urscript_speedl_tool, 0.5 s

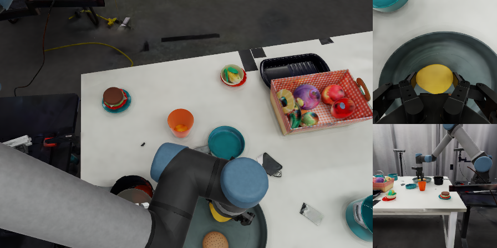R 94 668 90, 0 100 -1, 81 -1 -58, 66. Camera 708, 0 89 45, 100 0 0

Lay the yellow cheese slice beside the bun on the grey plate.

speedl(in_tool([0.000, 0.001, 0.008, 0.00, 0.00, 0.00]), a=5)
rq_move(161)
